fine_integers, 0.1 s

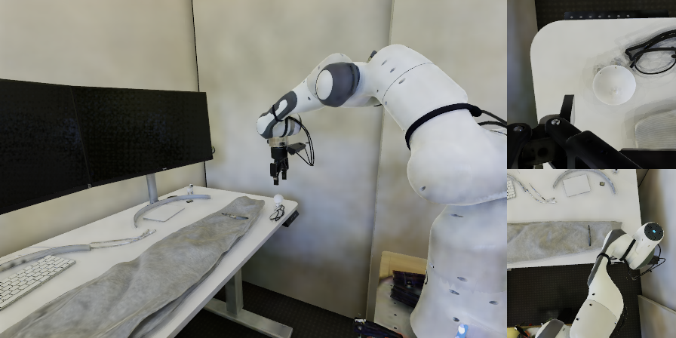R 563 -500 127, -3 -2 -100, 2 100 -3, 84. Camera 132 516 447, 48 -85 -23, -87 -48 -3
56325,-49950,12725,-388,-31097,394,8436

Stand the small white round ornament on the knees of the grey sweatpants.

57100,-50137,12051,-105,-31393,-121,8425
